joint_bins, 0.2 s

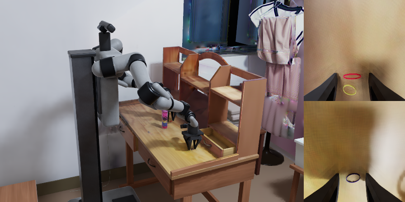R joints -11 74 -36 -120 -23 29 -61, 352 -314 12, -1 0 -100, 100 -2 -1, 32. L joints -16 33 -47 -112 -47 54 -77, 410 70 13, 1 -13 -99, -100 -7 -1, 38. Camera -432 -1626 831, 36 87 -34, 92 -39 0

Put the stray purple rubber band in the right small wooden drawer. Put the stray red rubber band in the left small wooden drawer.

127 126 128 129 126 128 126 28 127 127 126 129 127 131 127 38
